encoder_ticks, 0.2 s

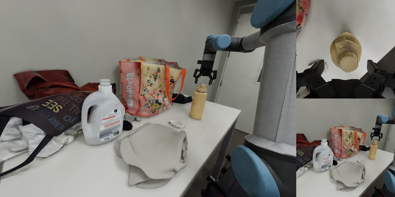R joints -224 -75 81 -96 -90 -1, 527 -315 269, 0 1 -100, -68 -74 0, 85. Camera 116 493 400, 74 -59 -31, -60 -80 7
-495,1198,2970,958,1024,2036,85

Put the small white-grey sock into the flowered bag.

-481,1143,3004,973,1025,2180,85
